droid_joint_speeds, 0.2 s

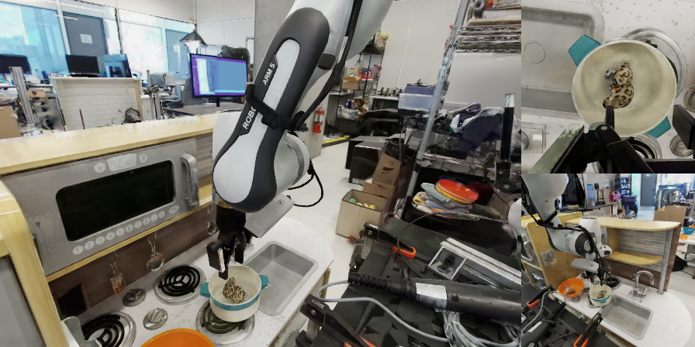R joints 7 47 1 -115 1 163 -4, 574 95 201, 2 3 -100, -21 98 3, 57. Camera 241 404 604, 60 -71 -37, -76 -65 4

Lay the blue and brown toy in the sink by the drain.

[0.00, -0.02, 0.15, -0.21, -0.11, 0.15, -0.34, 0.22]
